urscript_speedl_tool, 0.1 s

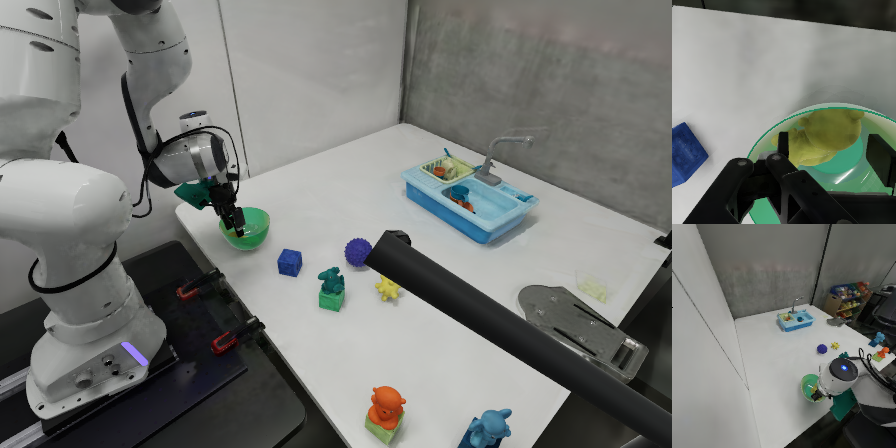R -301 673 804, 13 99 -9, -70 16 70, 63. Camera 752, 0 63 78, 100 0 0

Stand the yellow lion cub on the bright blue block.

speedl(in_tool([-0.003, -0.002, 0.033, 0.00, 0.00, 0.00]), a=5)
rq_move(72)
